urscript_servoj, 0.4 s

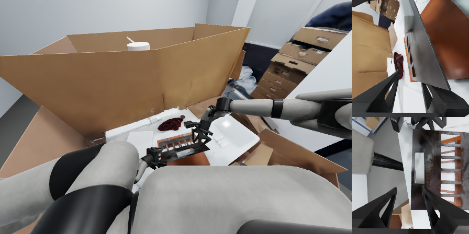R joints -58 46 -76 -107 21 32 -74, 328 -50 207, -56 33 -76, 83 26 -50, 61. L joints 19 89 -37 -135 -37 2 15, 319 144 121, 64 -59 -49, -60 1 -80, 47. Torso joints 704. Base. Camera 65 60 693, 69 1 -72, 0 -100 -1
servoj([-1.0044, 0.7961, -1.3244, -1.8659, 0.3741, 0.5597, -1.2861]) # right
rq_move(82) # right
servoj([0.3381, 1.5513, -0.6476, -2.3583, -0.6380, 0.0428, 0.2678]) # left
rq_move(122) # left
set_torso([0.704])
set_base([0.000, 0.000, 0.0000])

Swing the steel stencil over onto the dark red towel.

servoj([-1.0636, 1.0295, -1.3745, -2.0501, 0.3829, 0.4684, -1.2291]) # right
rq_move(80) # right
servoj([0.3118, 1.5746, -0.6473, -2.3668, -0.5266, 0.0082, 0.2718]) # left
set_base([0.000, 0.000, -0.0002])
